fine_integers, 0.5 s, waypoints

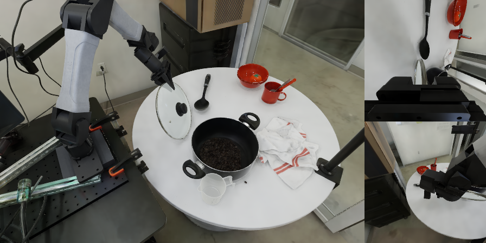R 387 134 178, 47 -47 -75, 60 -45 66, 12. Camera 83 -450 697, 35 57 -74, 84 -54 -3
38701,13389,17839,22007,10467,3136,1229

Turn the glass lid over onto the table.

35111,15471,16452,20477,7376,5973,0
